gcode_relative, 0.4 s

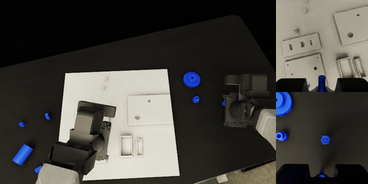R 302 -357 32, 37 -13 -92, -34 -94 0, 10. L 330 60 78, 43 -21 -88, -46 -89 -1, 12. Camera 146 -5 777, 42 -12 -90, -29 -96 0

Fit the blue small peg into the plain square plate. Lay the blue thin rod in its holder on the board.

T1 G91 G1 X0.0 Y0.0 Z0.0 A0.0 B0.0 C0.0 S0.0
T2 G91 G1 X-23.5 Y-86.7 Z-5.6 A-1.2 B-2.3 C5.3 S0.0
